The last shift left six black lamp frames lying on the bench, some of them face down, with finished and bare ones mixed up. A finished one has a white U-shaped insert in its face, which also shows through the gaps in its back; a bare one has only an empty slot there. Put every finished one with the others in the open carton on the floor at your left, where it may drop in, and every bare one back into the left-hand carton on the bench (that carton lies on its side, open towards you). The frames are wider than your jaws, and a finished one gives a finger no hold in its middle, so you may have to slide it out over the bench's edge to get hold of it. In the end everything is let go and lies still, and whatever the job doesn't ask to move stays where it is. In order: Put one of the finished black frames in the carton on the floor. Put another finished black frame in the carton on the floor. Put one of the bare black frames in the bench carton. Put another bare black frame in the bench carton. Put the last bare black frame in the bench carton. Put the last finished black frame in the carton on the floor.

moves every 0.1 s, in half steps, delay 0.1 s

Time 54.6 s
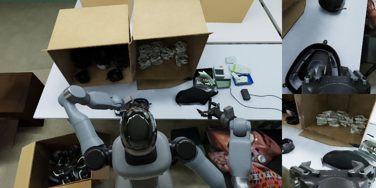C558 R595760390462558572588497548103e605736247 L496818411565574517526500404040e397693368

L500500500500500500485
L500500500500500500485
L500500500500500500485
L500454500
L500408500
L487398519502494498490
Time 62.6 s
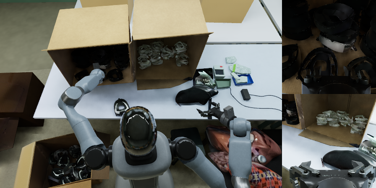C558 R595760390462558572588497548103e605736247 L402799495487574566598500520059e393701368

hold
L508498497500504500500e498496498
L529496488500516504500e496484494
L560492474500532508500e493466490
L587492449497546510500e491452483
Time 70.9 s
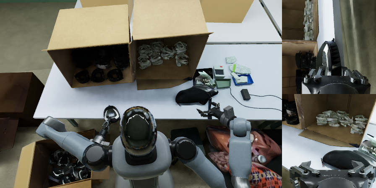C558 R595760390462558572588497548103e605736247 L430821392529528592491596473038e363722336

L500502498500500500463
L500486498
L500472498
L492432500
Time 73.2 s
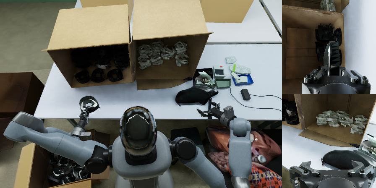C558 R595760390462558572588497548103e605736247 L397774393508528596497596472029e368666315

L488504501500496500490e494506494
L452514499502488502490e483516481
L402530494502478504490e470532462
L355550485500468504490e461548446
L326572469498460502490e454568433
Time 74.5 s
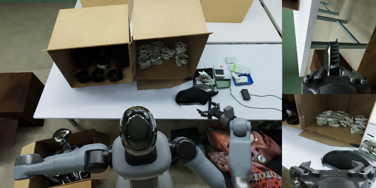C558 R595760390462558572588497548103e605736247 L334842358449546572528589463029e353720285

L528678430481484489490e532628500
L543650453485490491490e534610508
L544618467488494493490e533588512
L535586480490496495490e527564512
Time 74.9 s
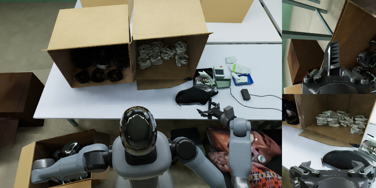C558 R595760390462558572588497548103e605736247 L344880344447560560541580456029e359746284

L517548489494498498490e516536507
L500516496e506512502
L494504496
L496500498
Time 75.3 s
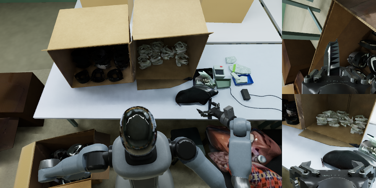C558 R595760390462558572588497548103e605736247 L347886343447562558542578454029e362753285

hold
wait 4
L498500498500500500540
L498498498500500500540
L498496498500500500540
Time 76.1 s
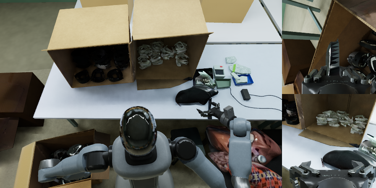C558 R595760390462558572588497548103e605736247 L346885343447562558542578454050e362752285

L500496498500500500540
L513456487500500500539
L522416475500500500528
L521440483500500498514
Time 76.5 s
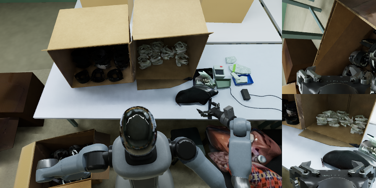C558 R595760390462558572588497548103e605736247 L346876341446561558541579454099e360748285

L522486495
L510502501
L504502498
L504502498
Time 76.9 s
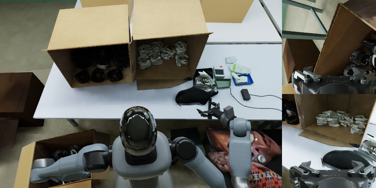C558 R595760390462558572588497548103e605736247 L348874340447562558542579455102e358743284

L504502498
hold
hold
hold
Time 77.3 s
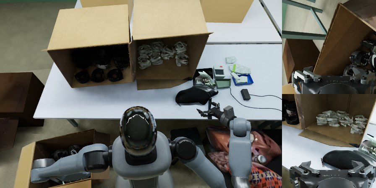C558 R595760390462558572588497548103e605736247 L349874340447562558542578455102e358743284

hold
hold
hold
hold
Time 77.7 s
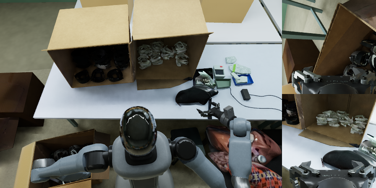C558 R595760390462558572588497548103e605736247 L349874340447562558542578455102e358743284

hold
hold
hold
hold
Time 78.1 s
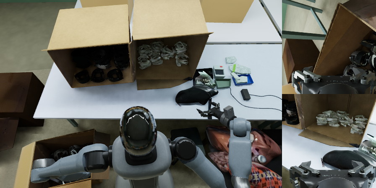C558 R595760390462558572588497548103e605736247 L349874340447562558542578455102e358743284

done
